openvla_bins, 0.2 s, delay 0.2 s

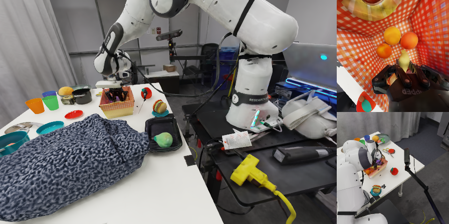R -311 -45 933, 3 88 48, -100 -1 9, 36. Camera 418, -3 -88 -48

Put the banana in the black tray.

128 127 127 128 128 128 0
